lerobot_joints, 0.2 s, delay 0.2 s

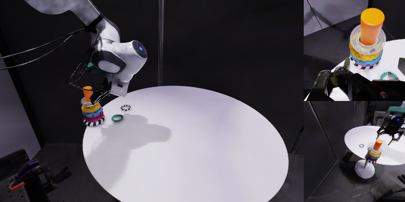R joints -8 24 13 -119 46 122 49, 523 190 150, -20 66 -72, 96 26 -2, 87. Camera 205 -498 539, 59 64 -49, 72 -69 -2
{"j1.pos": -7.7, "j2.pos": 24.1, "j3.pos": 13.1, "j4.pos": -118.6, "j5.pos": 45.7, "j6.pos": 122.0, "j7.pos": 48.6, "grip.pos": 99}

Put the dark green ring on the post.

{"j1.pos": -8.5, "j2.pos": 37.1, "j3.pos": 12.1, "j4.pos": -106.0, "j5.pos": 43.1, "j6.pos": 121.0, "j7.pos": 46.4, "grip.pos": 100}
